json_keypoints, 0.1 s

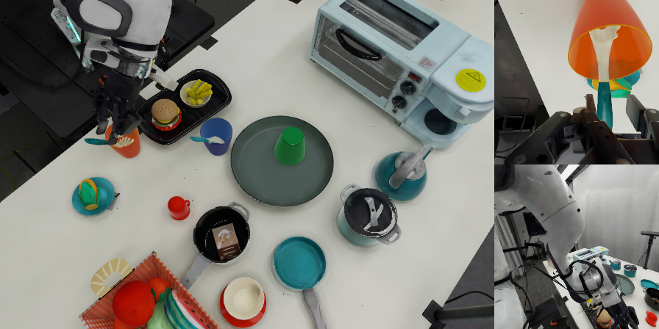R 374 -239 115, -1 -64 -77, 100 -1 0, 38. Camera 910 -370 857, -30 34 -89, 75 66 0
{"arm": {"points": [374.9, -161.7, 207.3, 345.0, -238.6, 115.5, 403.0, -239.2, 115.5]}}

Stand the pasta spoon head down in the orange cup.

{"arm": {"points": [373.5, -153.7, 220.7, 343.3, -230.2, 128.6, 401.7, -230.8, 128.5]}}
